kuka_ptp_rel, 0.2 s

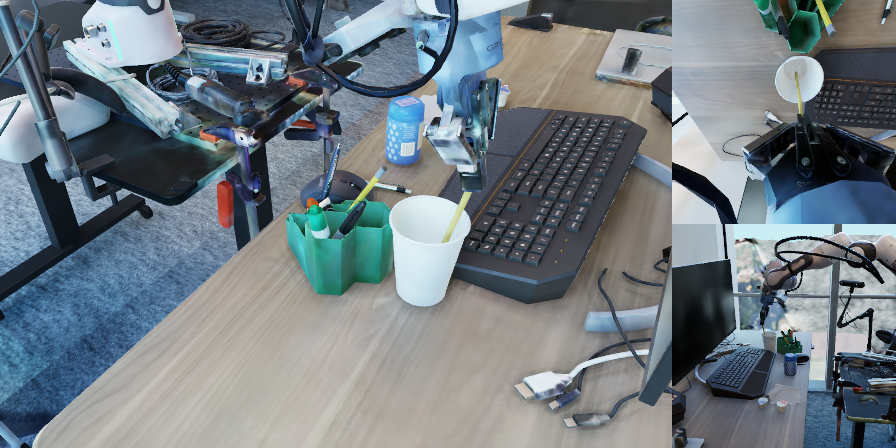R joints -15 50 -5 -72 12 135 -29, 776 -239 173, 24 3 -97, -7 100 1, 7. Camera 914 -705 476, -43 66 -61, 84 54 0

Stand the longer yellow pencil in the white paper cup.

PTP_REL {A1 0.05, A2 0.07, A3 -0.04, A4 0.12, A5 -0.10, A6 -0.01, A7 0.09}
GRIP(0.0)
